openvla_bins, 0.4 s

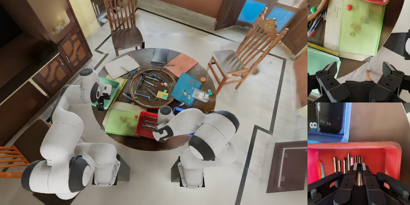R 69 205 1248, -1 48 87, -22 85 -47, 7. L -333 12 1083, 2 51 86, -1 86 -51, 85. Camera 1257, 1 -50 -87

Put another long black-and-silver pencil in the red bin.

128 133 137 128 128 128 7 128 128 128 128 128 128 255
